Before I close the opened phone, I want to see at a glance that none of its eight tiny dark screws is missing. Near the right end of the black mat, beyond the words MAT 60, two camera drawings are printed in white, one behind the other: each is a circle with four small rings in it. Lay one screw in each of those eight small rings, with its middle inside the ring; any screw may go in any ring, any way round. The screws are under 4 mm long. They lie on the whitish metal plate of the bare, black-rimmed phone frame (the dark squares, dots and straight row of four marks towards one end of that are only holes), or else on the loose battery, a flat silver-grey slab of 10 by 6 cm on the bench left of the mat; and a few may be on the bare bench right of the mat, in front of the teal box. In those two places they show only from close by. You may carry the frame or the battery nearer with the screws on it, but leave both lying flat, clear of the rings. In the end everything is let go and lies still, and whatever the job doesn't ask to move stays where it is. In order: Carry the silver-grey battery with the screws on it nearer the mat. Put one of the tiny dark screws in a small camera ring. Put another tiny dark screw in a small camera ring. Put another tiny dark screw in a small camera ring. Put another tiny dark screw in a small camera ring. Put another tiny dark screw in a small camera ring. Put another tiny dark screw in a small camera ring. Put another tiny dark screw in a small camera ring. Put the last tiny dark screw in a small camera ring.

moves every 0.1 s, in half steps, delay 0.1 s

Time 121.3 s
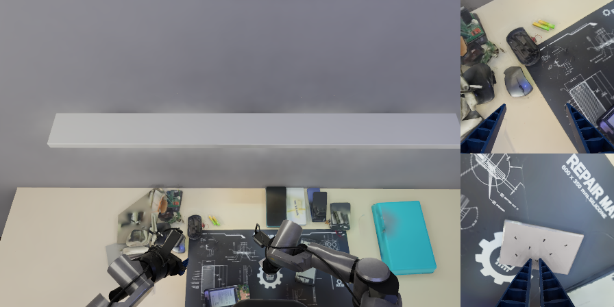C561 R536845321499600499572501570009e583747287 L450821327529584546585499447075e392749244

R499506498
R499506498499498502495
R499504498498498501495
R499504496
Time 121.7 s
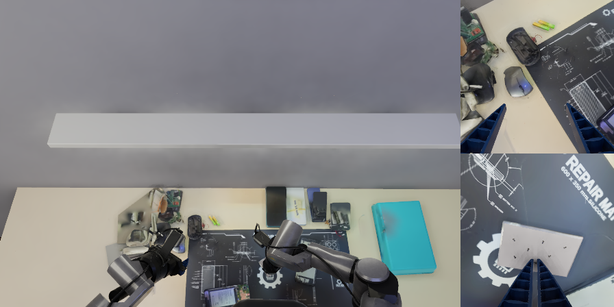C561 R536846321499600499571501570003e583747287 L450821327529584546585499447075e392749244

R499504496
R499502496
R499502496
R499496496
R499488498
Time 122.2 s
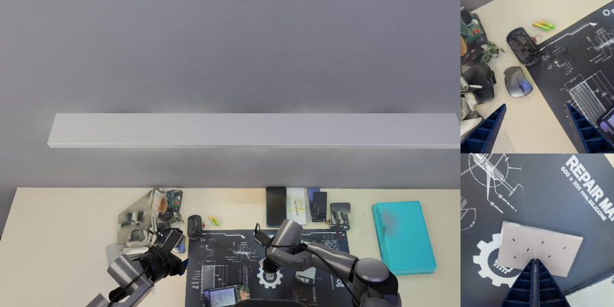C561 R536846321499600499571502570002e583747287 L450821327529584546585499447075e392749244

R499480502
R498472506
R498480506
R498490506
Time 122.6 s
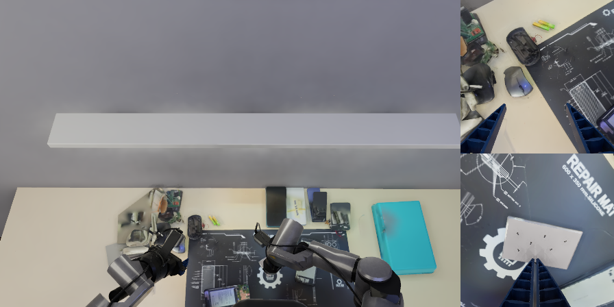C561 R536842320499600498571502570002e584745287 L450821327529584546585499447075e392749244

R499496504
R499496504
R498496506
R498496506
R499498504
hold
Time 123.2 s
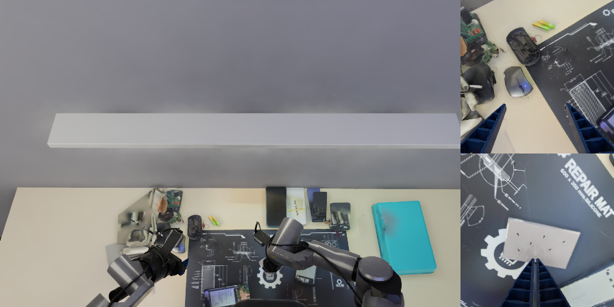C561 R536842320499600498571502570002e584745288 L450821327529584546585499447075e392749244

hold
R509500505
R519500508
R542502514
R555506518
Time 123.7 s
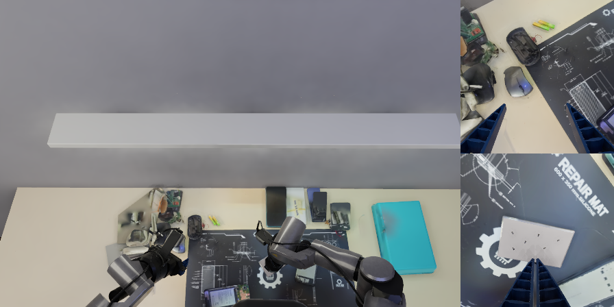C561 R538841322498600498571502571002e585744287 L450821327529584546585499447075e392749244

R575506522
R583504524
R595502530
R599502531
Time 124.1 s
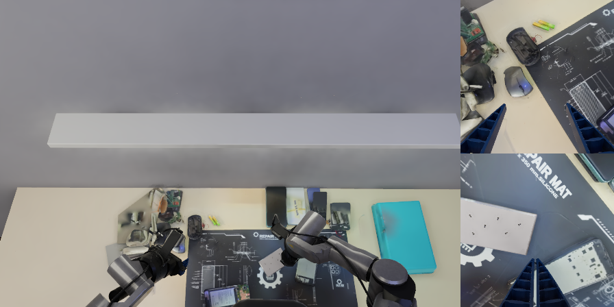C561 R553842327498600498570502571002e591742285 L450821327529584546585499447075e392749244

R603502532
R601504532
R595504530
R590502528
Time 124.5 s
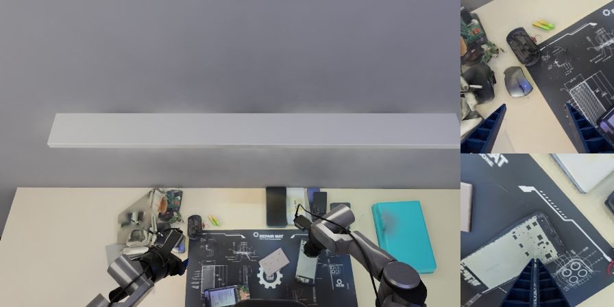C561 R573842334498600498570502571002e596740284 L450821327529584546585499447075e392749244

R578506525
R567510522
R542518514
R526520510
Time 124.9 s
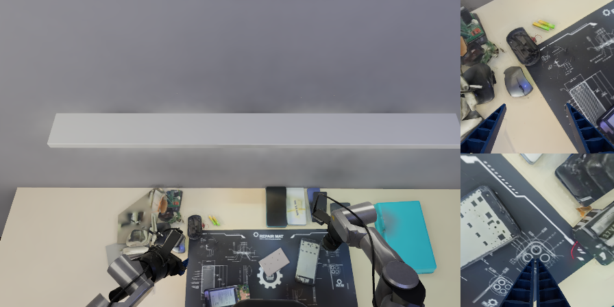C561 R589843339499600498571502571002e594741284 L450821327529584546585499447075e392749244

R509520505
R501516502
R496512499
R496508499
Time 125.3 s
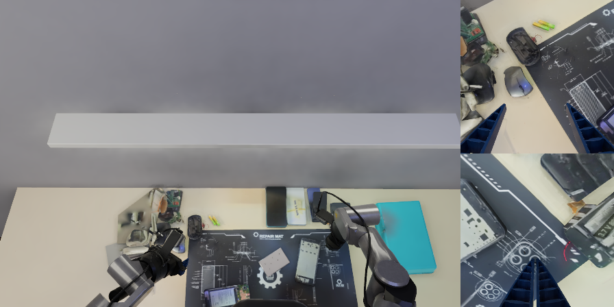C561 R591846340499600498571502570002e590743285 L450821327529584546585499447075e392749244

R499506498
R499504498
hold
hold
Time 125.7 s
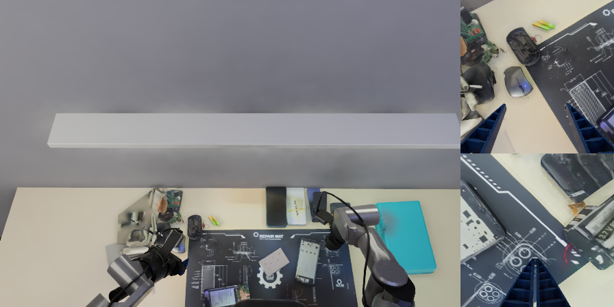C561 R591847340499600498571502570002e590744285 L450821327529584546585499447075e392749244

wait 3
R500500500500500500507
R500500500500500500508
R500492500500500500506
R501484498
R493476496
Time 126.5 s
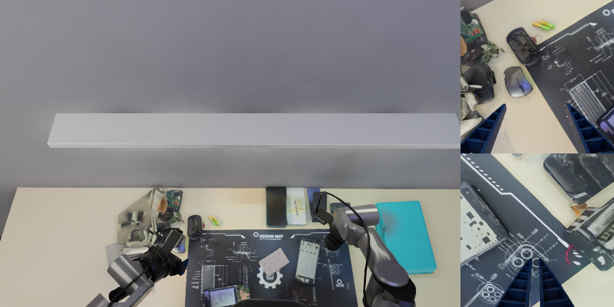C561 R590846340498600499571502570008e591743285 L450821327529584546585499447075e392749244

R483472493
R461482484
R445490480
R423498471
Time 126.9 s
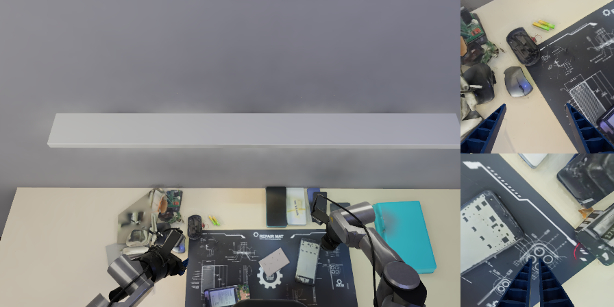C561 R584842338498600499572502569008e595741284 L450821327529584546585499447075e392749244

R414498466
R401500460
R395498461
R388496461
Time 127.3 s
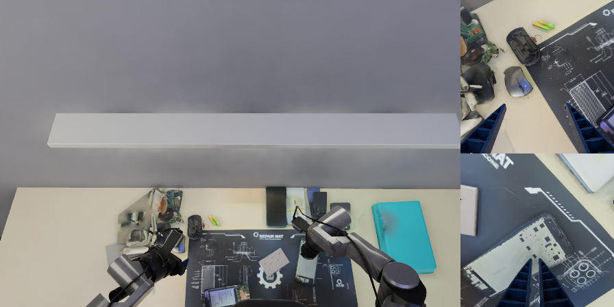C561 R566843331499600498572502569008e595741284 L450821327529584546585499447075e392749244

R390496463
R396498465
R401498467
R417498471
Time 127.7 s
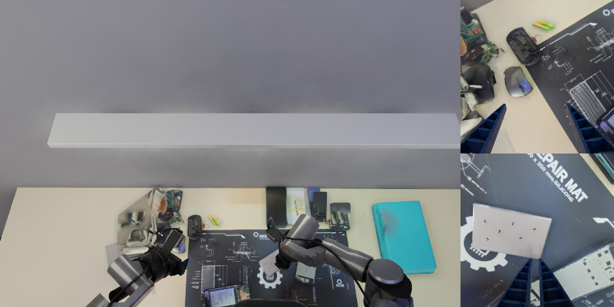C561 R544843323498600498572502569008e588744286 L450821327529584546585499447075e392749244

R428500477
R452502486
R467504490
R490508497
